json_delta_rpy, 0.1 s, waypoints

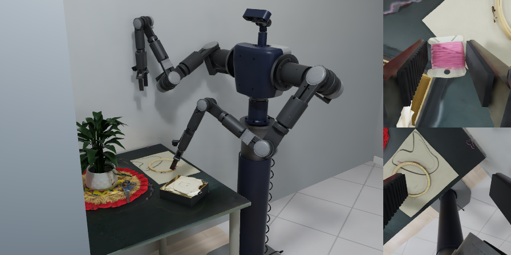R 459 -391 380, -5 0 -100, -68 -73 3, 73. L 505 -23 90, 29 -29 -91, -69 -72 1, 36. Camera 1374 1420 893, -52 -78 -34, -83 56 0

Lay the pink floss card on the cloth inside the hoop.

{"left": {"position": {"x": -14.3, "y": -50.1, "z": -12.4}, "rotation": {"roll": -1.0, "pitch": -0.5, "yaw": -10.4}, "grip": 0.41}}
